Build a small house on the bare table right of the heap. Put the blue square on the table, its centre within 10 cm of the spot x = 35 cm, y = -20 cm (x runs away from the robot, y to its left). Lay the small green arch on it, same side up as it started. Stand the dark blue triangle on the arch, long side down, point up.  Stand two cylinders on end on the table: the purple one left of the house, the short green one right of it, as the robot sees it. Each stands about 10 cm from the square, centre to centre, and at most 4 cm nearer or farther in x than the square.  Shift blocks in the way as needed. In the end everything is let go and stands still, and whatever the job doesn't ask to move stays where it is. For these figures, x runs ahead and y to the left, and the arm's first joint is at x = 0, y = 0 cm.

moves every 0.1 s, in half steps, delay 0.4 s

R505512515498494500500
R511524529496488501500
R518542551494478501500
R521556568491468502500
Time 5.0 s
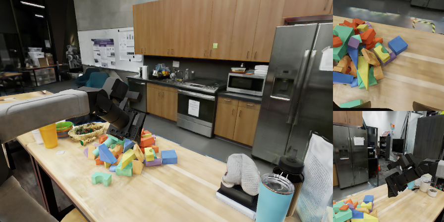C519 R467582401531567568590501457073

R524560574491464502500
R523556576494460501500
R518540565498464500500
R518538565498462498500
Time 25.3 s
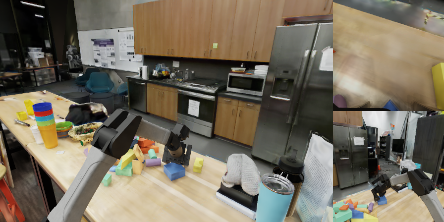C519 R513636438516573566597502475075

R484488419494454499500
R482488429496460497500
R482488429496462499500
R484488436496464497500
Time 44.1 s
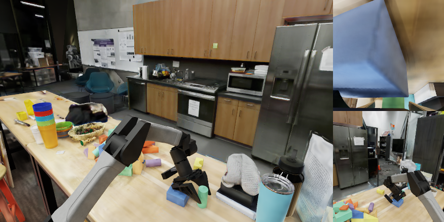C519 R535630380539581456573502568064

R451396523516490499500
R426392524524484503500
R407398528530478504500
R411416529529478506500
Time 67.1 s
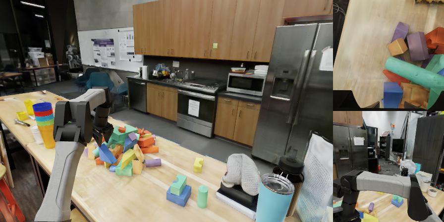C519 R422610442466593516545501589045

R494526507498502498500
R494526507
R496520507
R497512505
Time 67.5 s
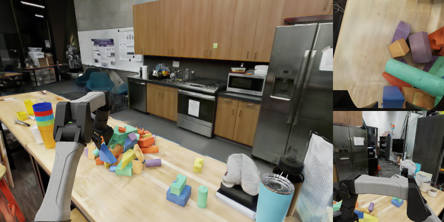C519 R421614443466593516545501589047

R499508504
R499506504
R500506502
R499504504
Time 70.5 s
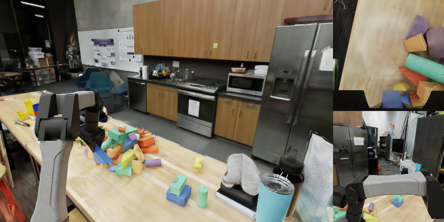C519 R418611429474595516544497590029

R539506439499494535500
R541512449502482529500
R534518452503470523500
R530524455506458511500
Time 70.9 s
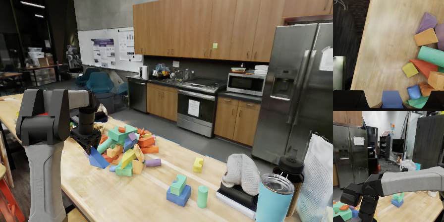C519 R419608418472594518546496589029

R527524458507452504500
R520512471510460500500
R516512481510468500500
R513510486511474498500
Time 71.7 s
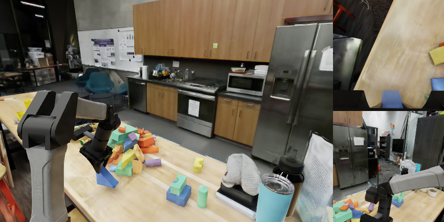C519 R431620404459591505526507596029

R511504506511496498500
R509506506511496498500
R509502506511496498500
R509504506509498498500
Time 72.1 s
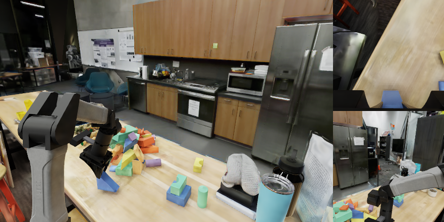C519 R432623402458591502520506598028

R509502508509498498500
R509500508509498498500
R509500508509498498500
R511498506507498497500
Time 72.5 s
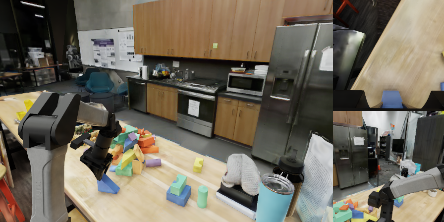C519 R432626402458591503518505598028

R511498506507498497500
R511498506507498497500
R511498506507498497500
R511498506507500497500
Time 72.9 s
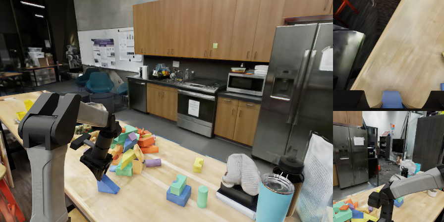C519 R432626402458591503518505598028

R511498506507500497500
R509496506507500497500
R509498506
R507496506
R501496504
R495496497
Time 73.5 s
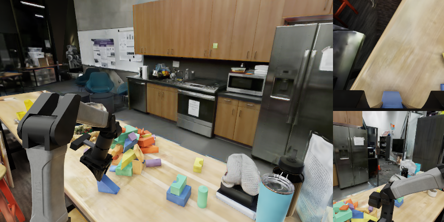C519 R432626402457590504517504598028

R489496494
R489496494
R489496494
R491496494
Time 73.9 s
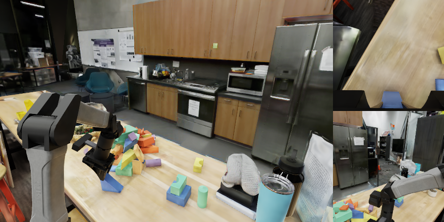C519 R434626403460591507517500598028

R493496494
R493498494
R493498494
R495498497
R496498499
hold
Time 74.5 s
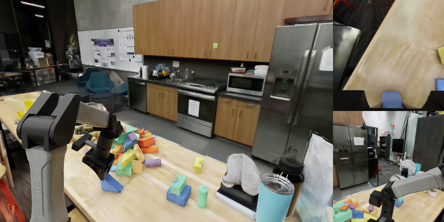C519 R434626403460591507517500598028

hold
hold
R500498502500500500530
R500498500500500500530
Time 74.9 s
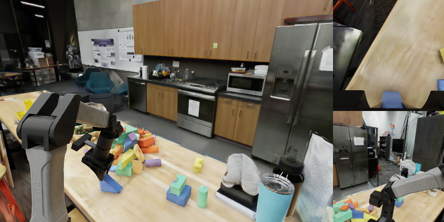C519 R434626402459591506518501598028

R500498500499500494522
R502498500498500487500
R504500501495500473500
R510504500494502460500
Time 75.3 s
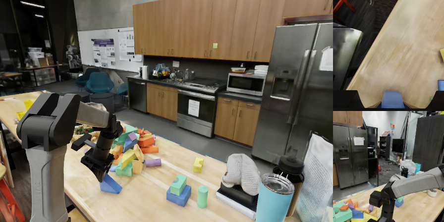C519 R433626402459591506518502598047

R516506503492502449500
R524504505495504446500
R529504510495506442500
R533506511496508440500
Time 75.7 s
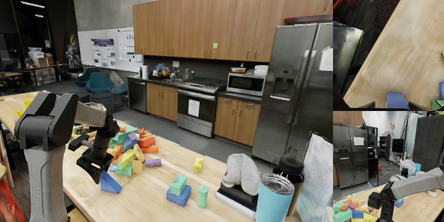C519 R432626402464593503516503599058

R532508513494508440500
R531514510492508439500
R531516506490508439500
R531514500490506439500
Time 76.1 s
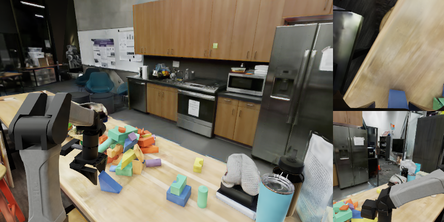C519 R430626401486599499515503599058

R531510500490506439500
R531508500490506439500
R528506502492506439500
R526504501492504439500
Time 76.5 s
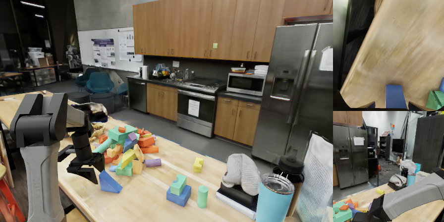C519 R431627402512599497516501599058

R525502499490504439500
R525500499490504439500
R525500499493504445500
R523498497493502452500
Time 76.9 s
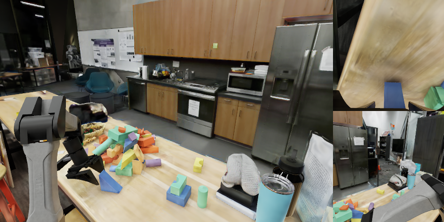C519 R432629403538592493517501599058

R521496496495500464500
R516498499497500477500
R514500503497500485500
R509504504496498489500
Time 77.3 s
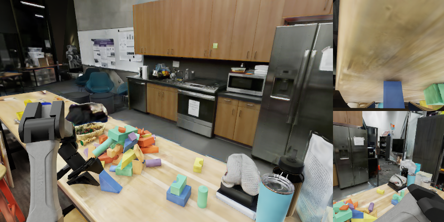C519 R433630403559580489518500598058

R509506504496498491500
R510510502496498491500
R508510502495498493500
R506506501
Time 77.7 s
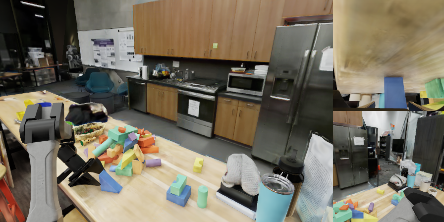C519 R435629402566575488519499598058

hold
hold
hold
hold
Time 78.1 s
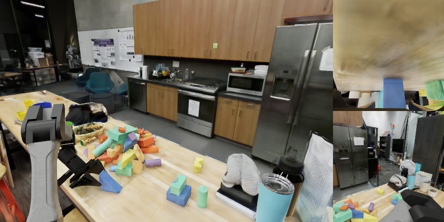C519 R436630402568572487518500598058

R498500500500500500494
R498500500500500500494
R500500500500500500489
R500500500500502500489
R500500500500502500489
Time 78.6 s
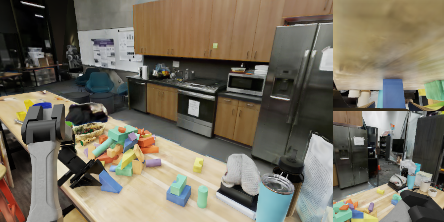C519 R436630402569571488518500598057

R500500500500500500489
R500502498500500500489
R500502498498500500489
R500502498500500500489
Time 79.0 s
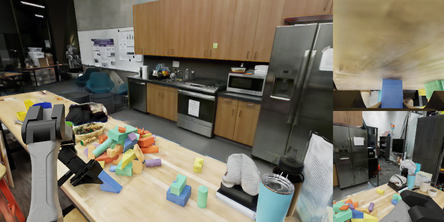C519 R436629403569571488518500598035

R500502498498500500494
R500502498500500500494
R503492496501500506494
R503484496504502511504
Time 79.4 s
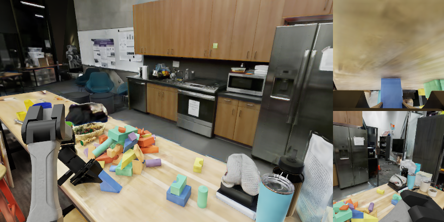C519 R436629403569571488518499598028

R511468494513502517500
R520452494522504525500
R532434494535508529500
R539428500543508531500
R543430500549508532500
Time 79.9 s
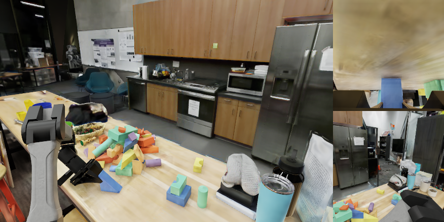C519 R436629402568572488518500598028

R543434499549508530500
R543436500551508531500
R543436500551506529500
R544436503551506529500
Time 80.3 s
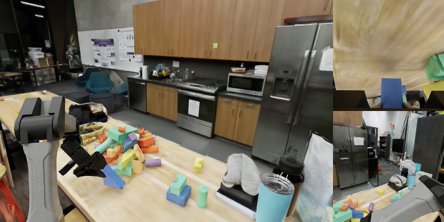C519 R442619400559580496524487596028

R542436502551504529500
R540444506552502527500
R537452508552500527500
R533466511552498527500
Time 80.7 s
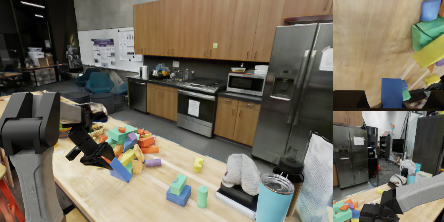C519 R451608398549586512535468588028

R529474516554498525500
R525482519556496524500
R522484525558494524500
R523482527561494522500
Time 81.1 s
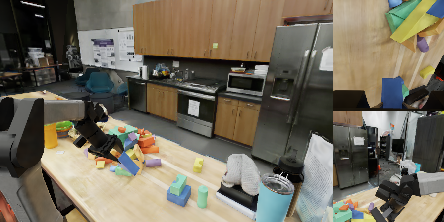C519 R460599396540587530546453575028

R523478529563494521500
R522474531565494519500
R522470533566492517500
R524468533566494517500
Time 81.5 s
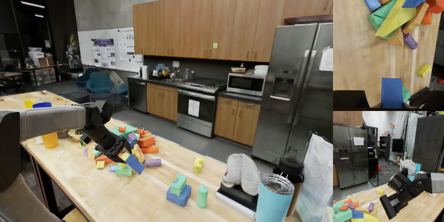C519 R466599394532582548556443560028

R524464533566494517500
R524462531566494517500
R523458529568494516500
R523456527568494516500
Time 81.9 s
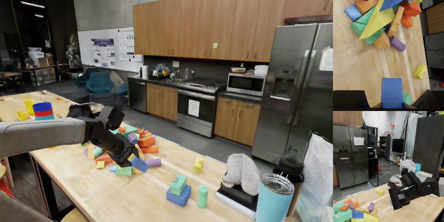C519 R472600394526571566565437542028

R521452527569494514500
R523448525569496514500
R523448525569496514500
R529456520564498515500
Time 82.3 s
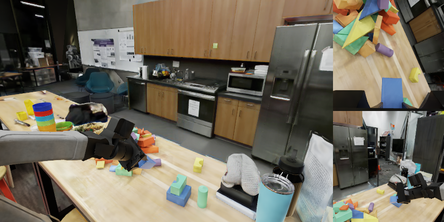C519 R478600394522554581574437522028

R532464515560500516500
R537470508555504519500
R542472502551508521500
R547478497546512524500
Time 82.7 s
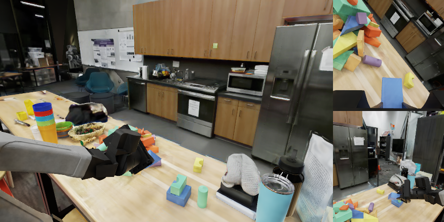C519 R484599395522532592582443501028

R551484492543514527500
R551490488541516529500
R546490487538514526500
R530484492531510519500
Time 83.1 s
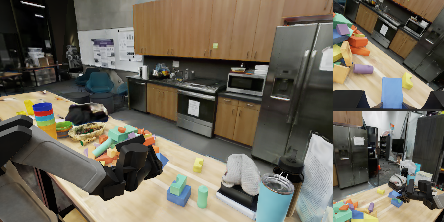C519 R492603394526516595589459483028

R524478495526508511500
R521478496523506509500
R524482495519506508500
R522484492517506507500
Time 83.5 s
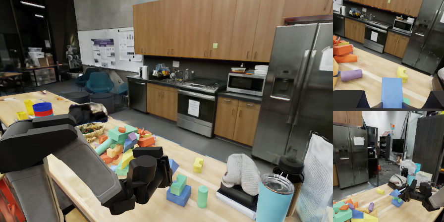C519 R502608392535508593592481467028

R519478496514504501500
R519474498513504498500
R521474498513504498500
R523476498513506498500
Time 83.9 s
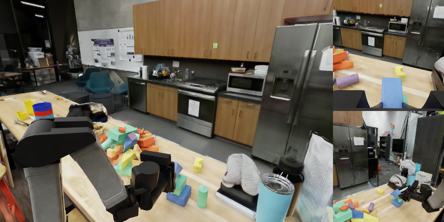C519 R505610390539504592592493462028

R525480497512506500500
R521478498509504498500
R517474497507502493500
R513470498506502491500
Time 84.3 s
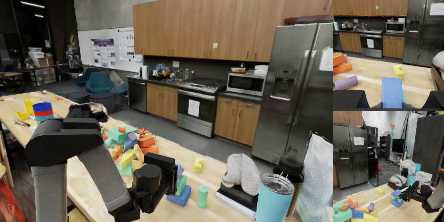C519 R507611390541503591591500459028

R510474500506502491500
R508474500506500491500
R508476500504500491500
R508478500504500491500
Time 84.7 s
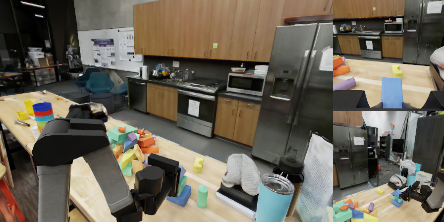C519 R508611389542502591591504458028

R504484501503500495500
R502490500
R500496500
hold
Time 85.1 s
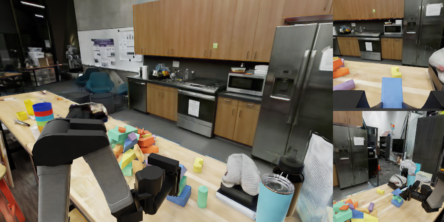C519 R509610389543500590590503457028

hold
hold
hold
R500510498
